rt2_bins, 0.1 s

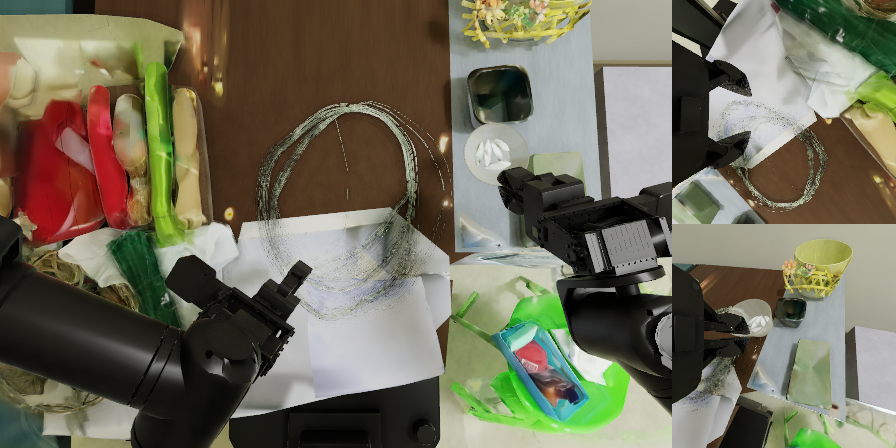R 440 -268 176, 45 11 -89, -86 -20 -46, 3. L 267 75 104, 20 -13 -97, 80 -55 24, 68. Camera 301 -1 852, 11 0 -99, 0 -100 0

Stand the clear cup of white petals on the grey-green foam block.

0 126 124 127 128 128 127 255 128 128 128 128 128 128 64
